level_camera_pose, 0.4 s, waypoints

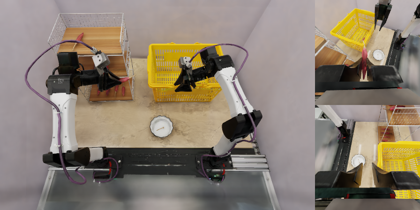R 98 647 458, -91 41 -8, -8 2 100, 34. L -163 566 432, 86 31 40, 43 -2 -90, 12. Camera 957, 1 88 48, 100 -1 0
R525662365409541492492502600034 L459642358586531540543498410012

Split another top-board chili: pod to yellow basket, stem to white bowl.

R514661350408536482481501598035 L478656351596529501502498400010
